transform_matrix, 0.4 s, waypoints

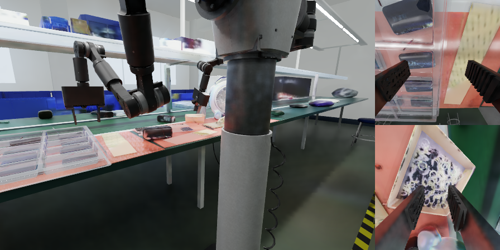R 531 -231 78, 34 0 -94, 92 -19 34, 31. L 473 439 97, 0 0 -100, 0 -100 0, 80. Camera -361 573 237, 76 -61 -21, -63 -78 0
right matrix: 0.176 0.922 0.344 0.531 0.982 -0.189 0.004 -0.231 0.068 0.337 -0.939 0.078; gripper: 0.031
left matrix: 1.000 0.003 -0.002 0.473 0.003 -1.000 -0.005 0.439 -0.002 0.005 -1.000 0.097; gripper: 0.080

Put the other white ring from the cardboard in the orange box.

right matrix: 0.177 0.922 0.343 0.531 0.982 -0.191 0.006 -0.231 0.071 0.336 -0.939 0.096; gripper: 0.032
left matrix: 1.000 0.004 -0.002 0.473 0.004 -1.000 -0.005 0.439 -0.003 0.005 -1.000 0.097
